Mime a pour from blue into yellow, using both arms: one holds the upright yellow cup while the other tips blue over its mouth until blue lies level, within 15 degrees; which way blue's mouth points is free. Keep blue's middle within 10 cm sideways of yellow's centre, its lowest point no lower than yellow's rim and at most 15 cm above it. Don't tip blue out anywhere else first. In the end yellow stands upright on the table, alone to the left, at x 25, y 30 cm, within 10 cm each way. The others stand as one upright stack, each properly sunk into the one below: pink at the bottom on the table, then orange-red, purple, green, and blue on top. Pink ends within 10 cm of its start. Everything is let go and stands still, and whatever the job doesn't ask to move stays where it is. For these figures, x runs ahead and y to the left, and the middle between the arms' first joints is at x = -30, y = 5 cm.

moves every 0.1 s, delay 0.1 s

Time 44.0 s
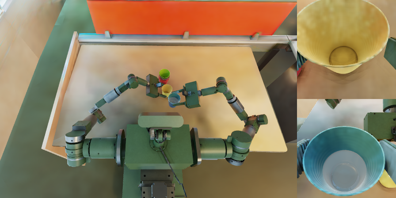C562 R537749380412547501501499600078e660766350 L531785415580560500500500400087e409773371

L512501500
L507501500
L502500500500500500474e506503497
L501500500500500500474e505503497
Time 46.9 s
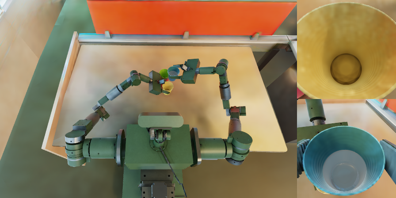C562 R536734421417547530525483595078e633767367 L535774415580560501500501400074e414769374

R500500500534481488490e501500500
R500500500537480487490e500500500
R500500500538478486490
R501501500539478485490
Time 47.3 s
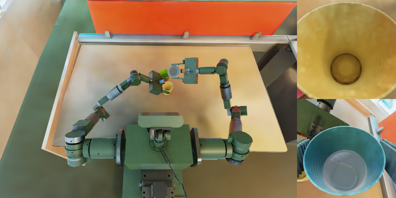C562 R536734421417547530487432572078e635766367 L535774415580560501500501400074e414769374

R500500500540478486490
R500500501537479487490e500500500
R500500500534481487490e496501501
R501500500529484489490
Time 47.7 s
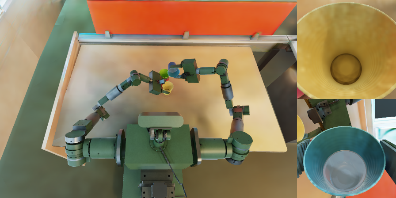C562 R537733422417547530456412515078e638764367 L535774415580560501500501400074e414769374

R500500500524486491490
R501500501513493495490
Re496503500
Re495504500
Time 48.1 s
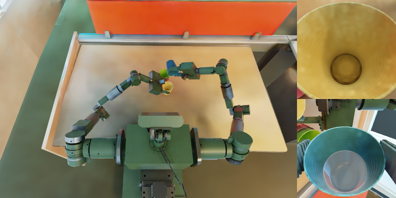C562 R537733422417547531448415489078e638764368 L535774415580560501500501400074e414769374

hold
hold
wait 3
R500501500487507505490
R500501500474514509490
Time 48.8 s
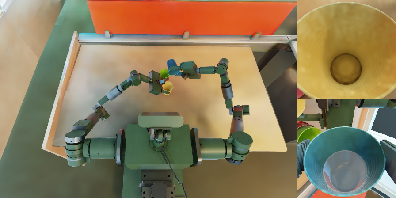C562 R537733422417547531451413499078e636765368 L535774415580560501500501400074e414769374

R500500500470517511490
R500499500467519512490e482510499
R500500500465520513490e479511500
R498500499465520514490
